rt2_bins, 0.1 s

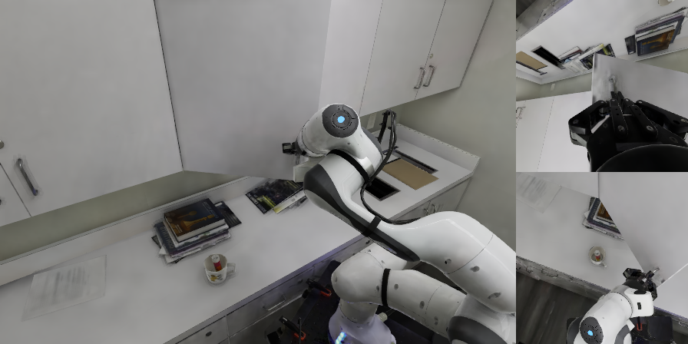R 295 -67 605, 51 -56 -65, 74 67 0, 9. Camera -58 636 1056, 48 -67 -56, -81 -59 0

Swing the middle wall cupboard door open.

0 125 139 128 128 128 125 255
